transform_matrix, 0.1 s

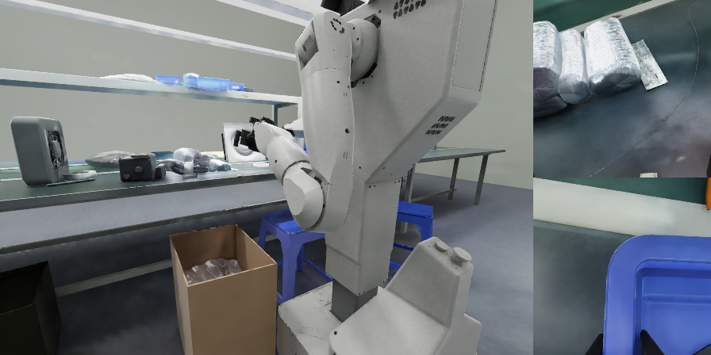R 799 -117 53, 61 8 -79, 16 -99 3, 17. L 443 259 144, 94 3 -35, -8 -95 -30, 90. Camera -498 652 206, 86 -47 -20, -48 -88 0
right matrix: 0.774 0.161 0.613 0.799 0.145 -0.987 0.076 -0.117 0.617 0.030 -0.787 0.053; gripper: 0.017
left matrix: 0.337 -0.081 0.938 0.443 -0.305 -0.952 0.027 0.259 0.891 -0.295 -0.346 0.144; gripper: 0.090

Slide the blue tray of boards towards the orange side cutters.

right matrix: 0.775 0.186 0.604 0.786 0.149 -0.983 0.111 -0.100 0.614 0.004 -0.789 0.054; gripper: 0.004
left gripper: 0.089
